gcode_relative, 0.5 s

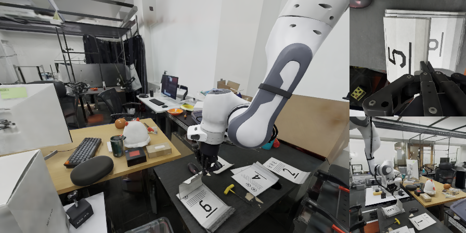R 516 196 188, 8 0 -100, -99 7 -8, 3. Camera 241 588 615, 72 -60 -36, -64 -77 0

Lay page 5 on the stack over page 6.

G91 G1 X-44.9 Y3.9 Z-55.7 A0.0 B0.0 C0.0 S0.0
